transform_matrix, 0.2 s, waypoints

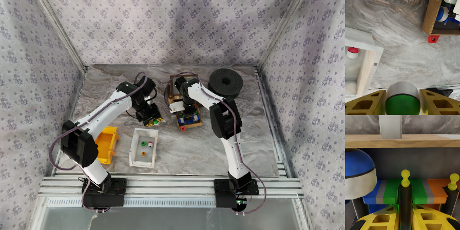R 385 -90 36, 0 0 -100, 98 21 0, 10. L 259 67 176, -7 -39 -92, 34 -87 35, 29. Camera -138 -15 952, 49 1 -87, 1 -100 0
right matrix: -0.206 0.978 0.001 0.385 0.978 0.206 -0.002 -0.090 -0.002 0.000 -1.000 0.036; gripper: 0.010
left matrix: 0.937 0.343 -0.069 0.259 0.290 -0.873 -0.393 0.067 -0.194 0.348 -0.917 0.176; gripper: 0.029

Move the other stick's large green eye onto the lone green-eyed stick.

right matrix: -0.203 0.979 -0.004 0.375 0.979 0.203 -0.009 -0.090 -0.008 -0.006 -1.000 0.076; gripper: 0.000
left matrix: 0.938 0.339 -0.072 0.259 0.286 -0.875 -0.391 0.067 -0.195 0.346 -0.917 0.176; gripper: 0.019
